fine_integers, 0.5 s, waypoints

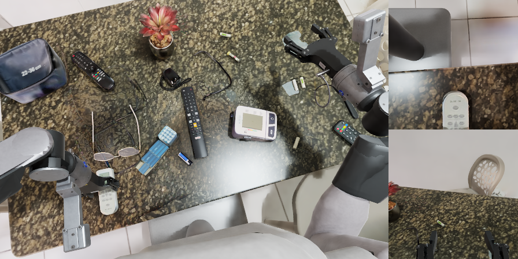R 464 -331 237, 93 23 -27, 24 -97 -1, 70. L 220 237 55, -19 0 -98, -2 100 0, 58. Camera 146 3 748, 27 -6 -96, -21 -98 0
46406,-33074,23722,-23787,-2802,-17922,7040,22036,23717,5502,246,-29509,18,5784

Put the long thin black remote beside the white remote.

46406,-33073,23722,-23787,-2802,-17922,7040,27594,13980,9567,32,-30875,-70,5794
